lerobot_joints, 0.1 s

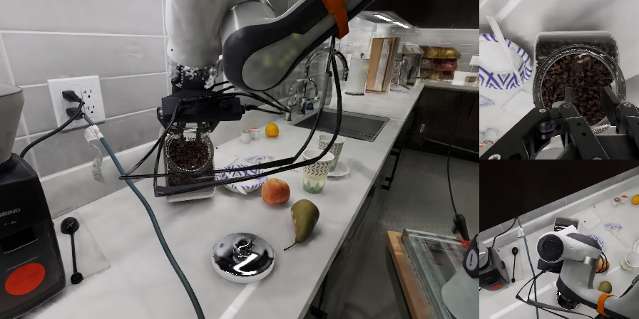R joints -13 8 14 -118 -38 135 85, 630 -69 194, 25 -40 -88, 85 52 1, 34. Camera 363 493 413, 23 -89 -40, -96 -27 3
{"j1.pos": -13.4, "j2.pos": 8.3, "j3.pos": 14.1, "j4.pos": -118.1, "j5.pos": -37.7, "j6.pos": 135.0, "j7.pos": 84.7, "grip.pos": 39}

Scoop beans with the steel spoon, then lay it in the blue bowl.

{"j1.pos": -13.5, "j2.pos": 9.0, "j3.pos": 13.9, "j4.pos": -118.0, "j5.pos": -38.2, "j6.pos": 135.6, "j7.pos": 85.0, "grip.pos": 38}
